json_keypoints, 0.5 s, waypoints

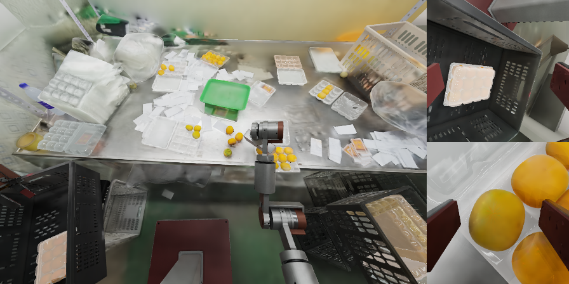R 653 -453 54, 16 -40 -90, -72 -67 16, 63. L 398 591 167, -52 -50 -70, -51 -48 72, 84. Camera 333 -175 764, 46 -1 -89, -2 -100 0
{"right": {"points": [633.1, -405.1, 162.5, 682.7, -424.8, 47.4, 622.9, -480.4, 60.8]}, "left": {"points": [460.1, 650.2, 250.7, 371.8, 565.9, 204.1, 424.7, 615.5, 129.7]}}

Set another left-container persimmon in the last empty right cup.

{"right": {"points": [648.1, -405.5, 227.5, 697.8, -425.0, 112.4, 637.8, -480.8, 125.9]}, "left": {"points": [460.2, 650.3, 250.6, 371.9, 566.0, 203.9, 424.8, 615.5, 129.6]}}
